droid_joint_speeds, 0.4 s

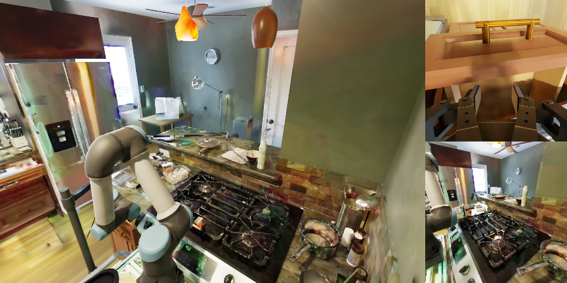R joints -261 -122 -137 2 69 -81, 153 475 161, 33 26 -91, -1 96 28, 41. Camera -321 -493 1070, 75 53 -39, 57 -82 0

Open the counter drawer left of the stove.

[0.18, 0.02, -0.03, -0.02, 0.23, 0.17, 0.52]
